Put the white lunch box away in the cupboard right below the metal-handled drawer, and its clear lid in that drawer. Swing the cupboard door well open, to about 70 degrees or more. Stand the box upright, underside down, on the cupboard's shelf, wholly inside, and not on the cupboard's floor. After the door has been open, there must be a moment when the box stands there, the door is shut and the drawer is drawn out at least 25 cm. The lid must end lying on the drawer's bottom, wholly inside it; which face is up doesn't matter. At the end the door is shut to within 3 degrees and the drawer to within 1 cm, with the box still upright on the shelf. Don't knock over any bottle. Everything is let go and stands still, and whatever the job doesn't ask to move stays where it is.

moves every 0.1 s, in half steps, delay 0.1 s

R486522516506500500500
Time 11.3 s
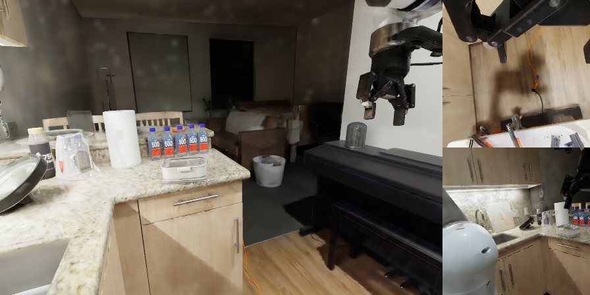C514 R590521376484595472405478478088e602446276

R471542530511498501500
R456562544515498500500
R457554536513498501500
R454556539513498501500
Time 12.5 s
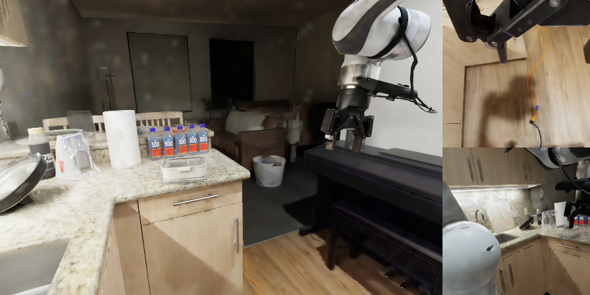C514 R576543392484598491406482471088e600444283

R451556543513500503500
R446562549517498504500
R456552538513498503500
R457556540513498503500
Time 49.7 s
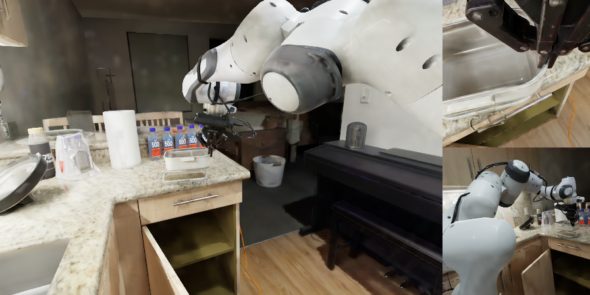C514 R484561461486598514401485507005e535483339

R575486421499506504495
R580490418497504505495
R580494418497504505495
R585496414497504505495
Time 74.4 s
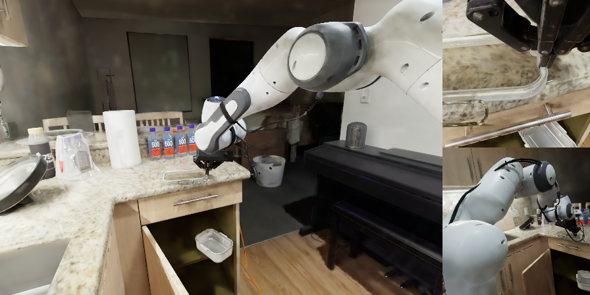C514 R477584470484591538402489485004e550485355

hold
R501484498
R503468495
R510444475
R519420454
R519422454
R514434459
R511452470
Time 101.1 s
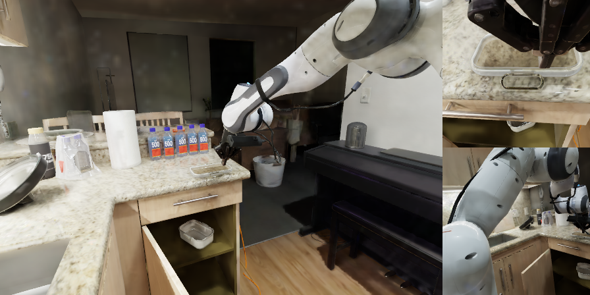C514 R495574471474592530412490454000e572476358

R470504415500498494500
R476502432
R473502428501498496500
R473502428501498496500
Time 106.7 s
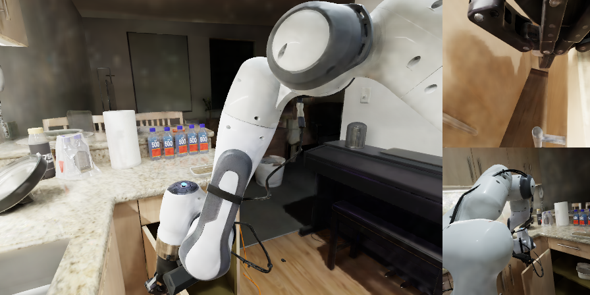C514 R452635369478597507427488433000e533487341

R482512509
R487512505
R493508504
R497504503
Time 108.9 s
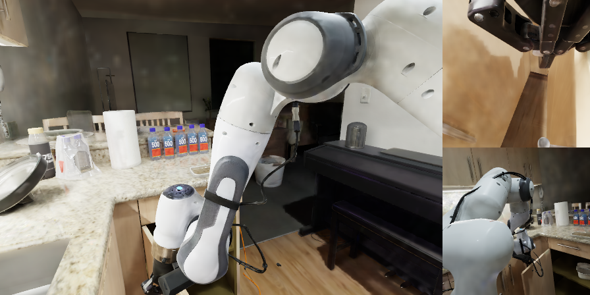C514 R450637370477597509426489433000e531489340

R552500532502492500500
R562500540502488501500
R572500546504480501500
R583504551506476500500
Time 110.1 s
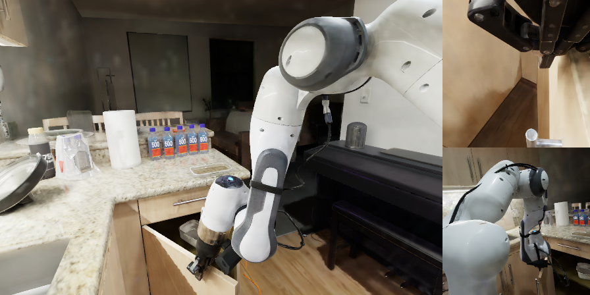C514 R475637388471595512444493418000e544486351

R564506574517472504500
R560506573517472504500
R555510579519472503500
R550514584521472503500
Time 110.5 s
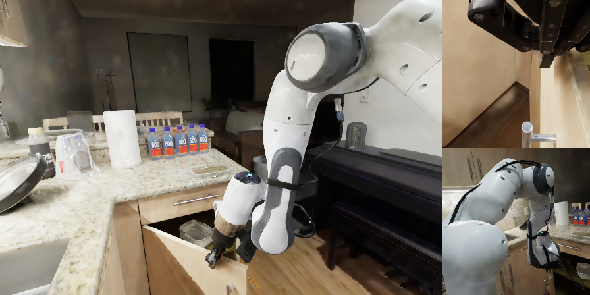C514 R484636397468593515454498411000e549487355

R544516582522472505500
R537518590524472504500
R533520599526472504500
R527522598525474502500
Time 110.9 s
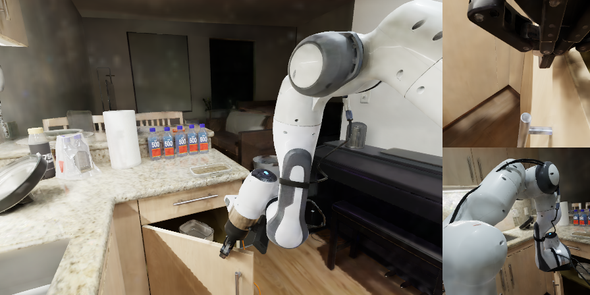C514 R493635407464591520464506407000e552488358

R525524605527472501500
R522524610529472501500e511562536
R519522607529474501500
R516524611532474498500
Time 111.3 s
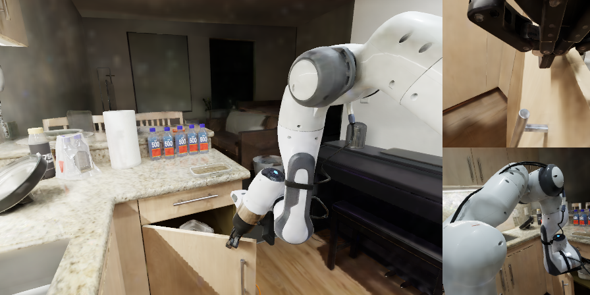C514 R498635420461588526474516405000e554492361

R513522614534476497500
R508522612534478495500e498568525
R502524613535478493500e493572520
R497524616537478491500
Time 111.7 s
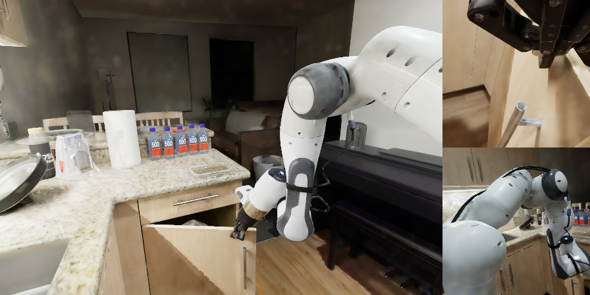C514 R502635433459585534483530406000e555498364

R495522611537478491500
R494522615538480488500
R491522618540480488500e475588508
R486522607538482486500e477584508
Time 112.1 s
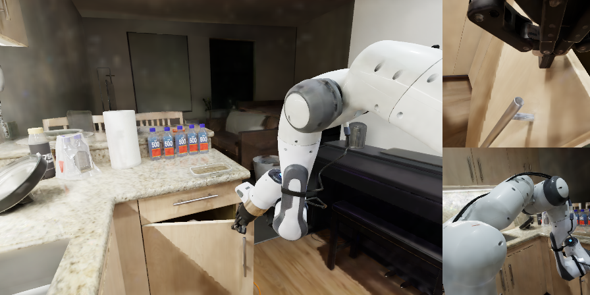C514 R504635447460581544492544411000e553504365

R480522608539482484500
R481522604539482482500
R480520598537484482500
R475520589533486483500
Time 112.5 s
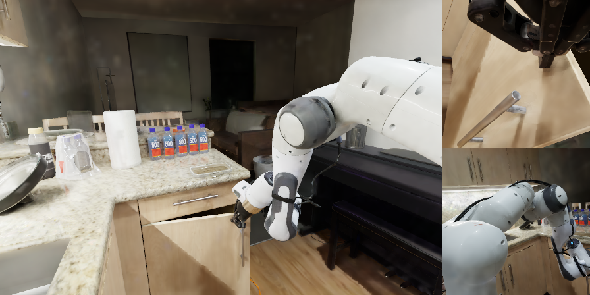C514 R504635460463576554501558418000e550511365

R474520575527488485500
R475520564524488488500
R480522551518490489500
R484522543514492490500
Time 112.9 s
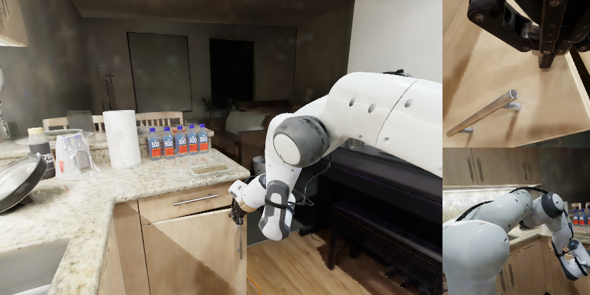C514 R502635469465572560507566425000e547518364

R485522539514494490500
R487520538512496491500
R487520536512496489500e500546500
R484522535512496489500
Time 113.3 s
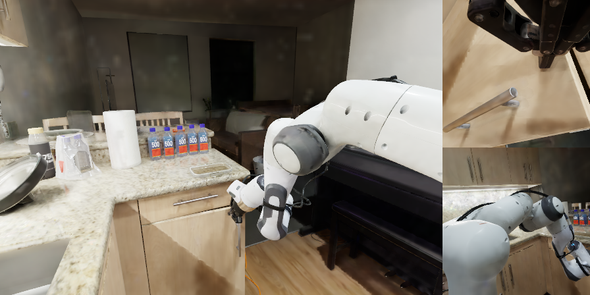C514 R501635473466570563509569428000e546522364

R484522535512496491500
R484522527508496492500
R487522520507496494500
R489522515505496495500
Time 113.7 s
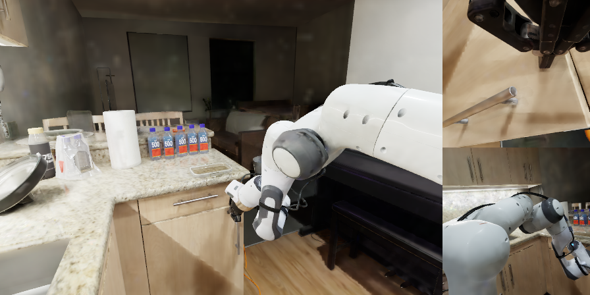C514 R501635476467569565512571430000e546524364

R493520512505496495500
R493520512505496495500
R493520512505498495500
R492518510
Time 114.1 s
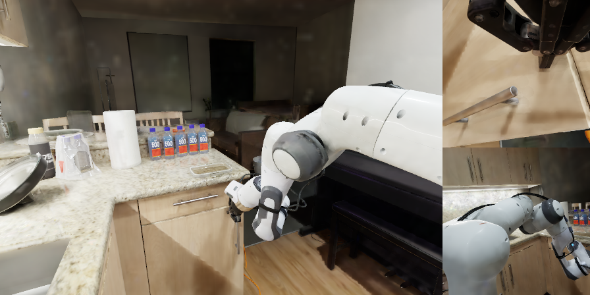C514 R500636476468569565513571431000e546525364

R490512509
R491504506
R495498505
R499494504
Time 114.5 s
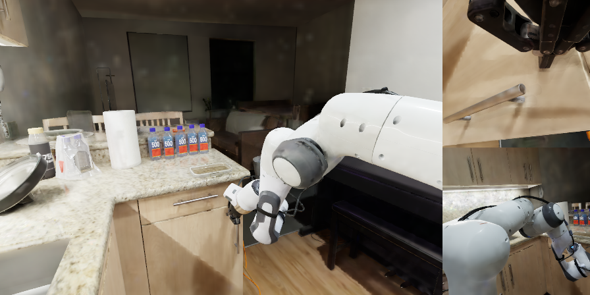C514 R499638477468568566514572432000e546528364

R500494502
R504496499
R504496499
R504496499
R505484472498500499500
R509472446497498495500
R506458420496498493500
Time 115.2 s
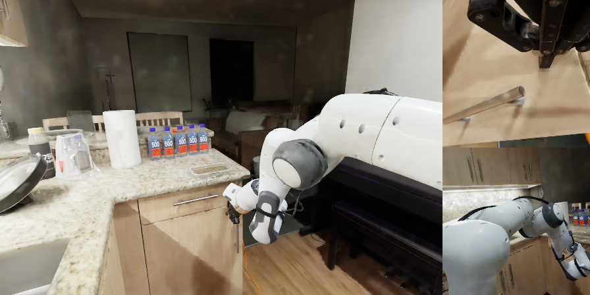C514 R499638477468568566515572433000e545528363

R507444399496498491500
R509446407494500493500
R502430396494500491500
R499418389496500491500
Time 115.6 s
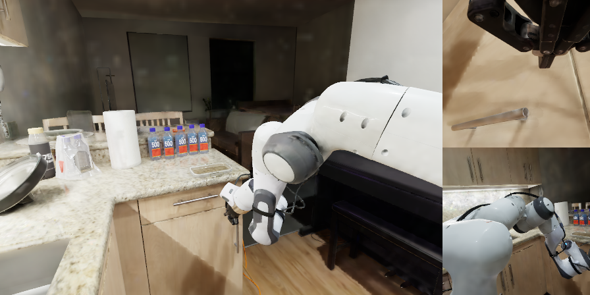C514 R497633469469569566519572433000e537520357

R473398395498500492536
R449386404500500492536e452370409
R430382419500502494533
R426386430500502494524
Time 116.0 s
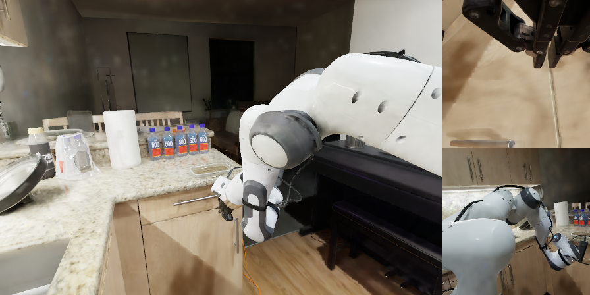C514 R488620459471568567523573436017e529508347

R434406451503502495515
R447428470505502497506
R475458482505504497500
R492492500508504498500
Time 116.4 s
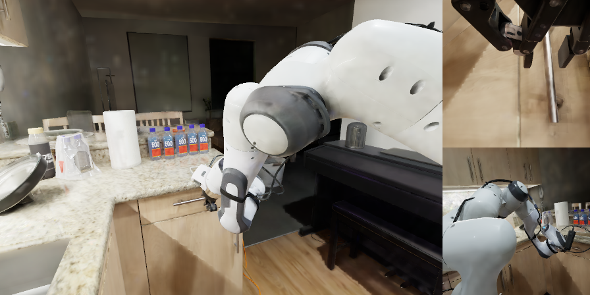C514 R474606454471565570524576439036e523500336

R500512516508502500500
R503524526511502501500
R502524522509500502500
R497520521509498504500
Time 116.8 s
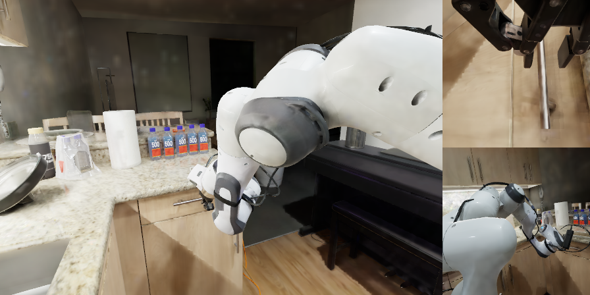C514 R472606456473563573523578441036e521503334

R494516518509498504500
R494512518510498506500
R494512518508500506500
R496512516508500506500
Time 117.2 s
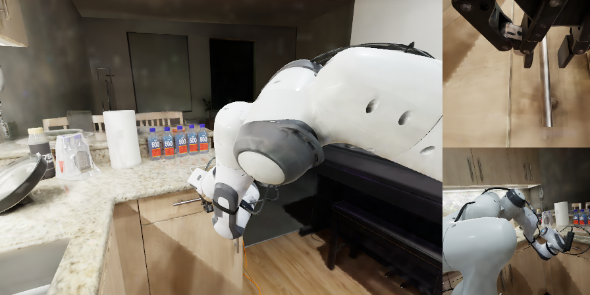C514 R471608459472560575523580444036e520509334

R496512516508500506500
R496510516508500506500
R499508511505500505500
R501504506503500505500
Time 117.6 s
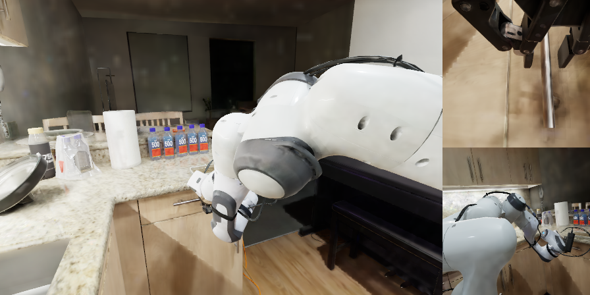C514 R470610461472558577522582447036e519514335

R503500503
R504498501
R506496500
R508498500
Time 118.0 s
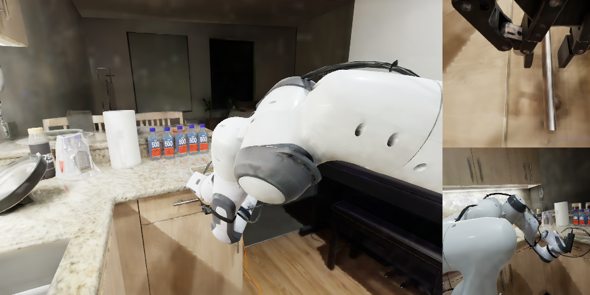C514 R469610462471557577523582448036e519516335

R508500500
R508502498
R508502498
R506500499
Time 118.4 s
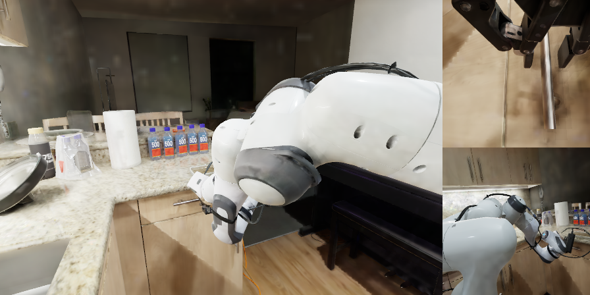C514 R470610462470556577521583448036e519516335

R506498499
R504498499
hold
hold
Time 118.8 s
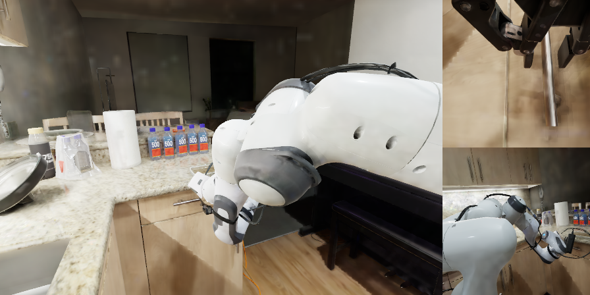C514 R470610462470556578520583448036e519517335

hold
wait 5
R500498498500500500464
R500500498500498500464
R500500498500498498468
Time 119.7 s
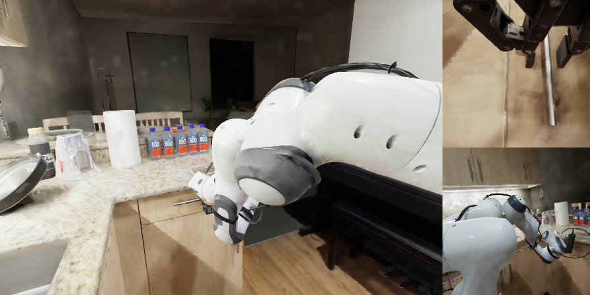C514 R471610462470556578520583448028e519516335

R500502498500498498477
R500502498500500498486
R500504498498500499488
R500504498498500499488
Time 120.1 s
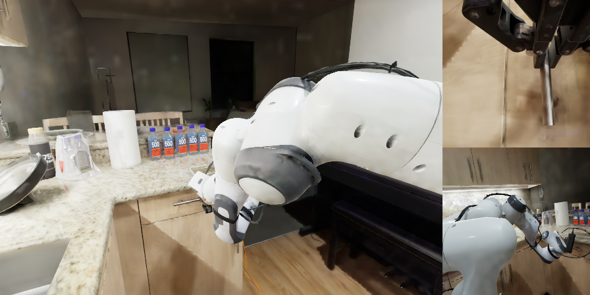C514 R471610462470556578520583448012e519516335

R500504498498500499488
R500504498
R500504498
R500504498
R500504498
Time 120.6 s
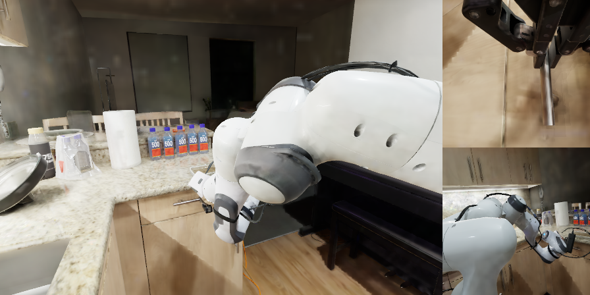C514 R471610462470556577520583448012e519516335

R510504473495500497490
R518504450491500496490
R527504427486500495490
R533504411484500494490
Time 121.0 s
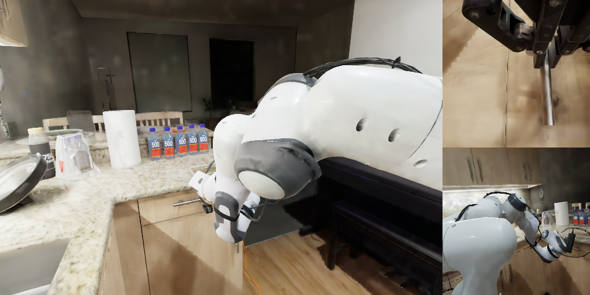C514 R471610460470558576521582446012e519513335

R540506397482500492490
R543506386482500492490
R535506404484500494490
R537506402484500494490
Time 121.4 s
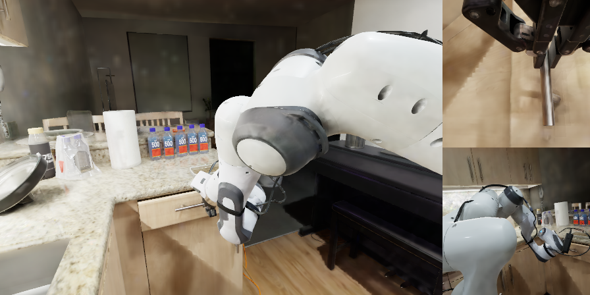C514 R475610450472564572523577440012e520504331

R538506397484500494490
R537506402484500494490
R539506395484500494490
R542506390482500492490
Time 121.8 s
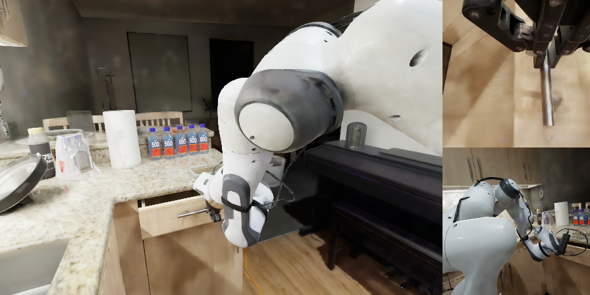C514 R480610438474570567525572435012e521495327

R540506397483500492490
R541506393482500492490
R542506390482502492490
R540508397482502492490
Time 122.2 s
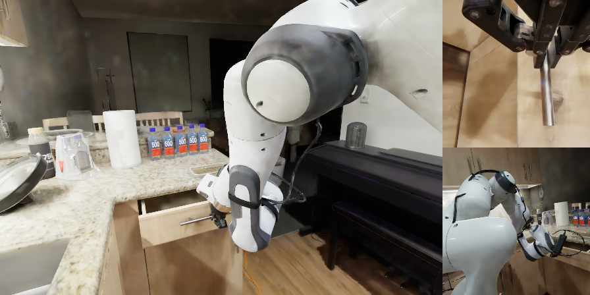C514 R485610426475575561527566430012e523486323

R541508395481502490490
R540508397481502490490
R537508402483502492490
R530508424486502493490
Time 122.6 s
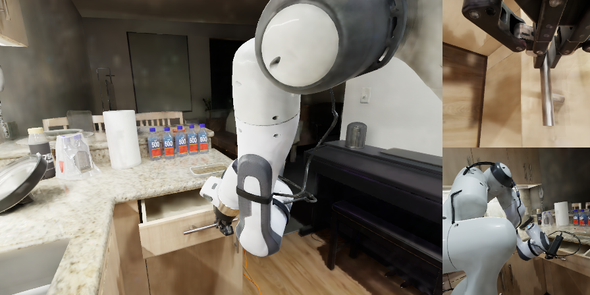C514 R489610413478580555529560425012e526479319

R526508433488502495490
R521508443490502494490
R518508450490502494490
R518508456493502496490
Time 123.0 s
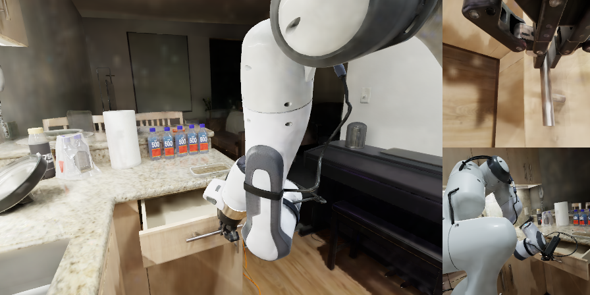C514 R493610405479583551531555422012e529473316

R515508461493502496490
R514508465495502495490
R512508468495502495490
R511508470495502495490
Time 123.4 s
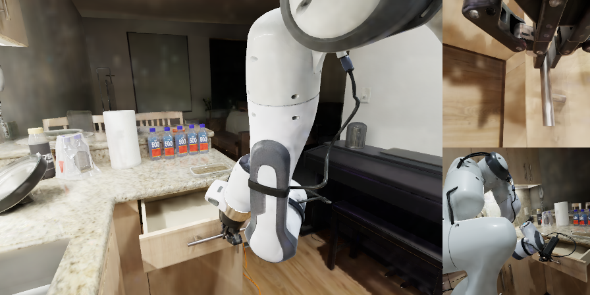C514 R495610400480585549531553421012e531471315

R512508472495502495490
R509508477
R508508482
R505508486
